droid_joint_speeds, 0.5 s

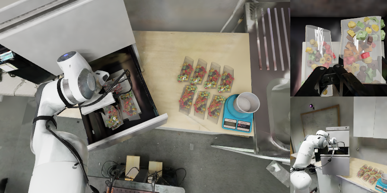R joints -8 26 20 -90 -14 90 -7, 559 54 195, -38 -17 -91, -38 93 -2, 60. Camera 438 -208 952, 24 12 -96, 3 -99 -11

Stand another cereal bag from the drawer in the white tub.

[0.01, -0.01, -0.01, 0.02, 0.00, -0.02, 0.00, 0.31]
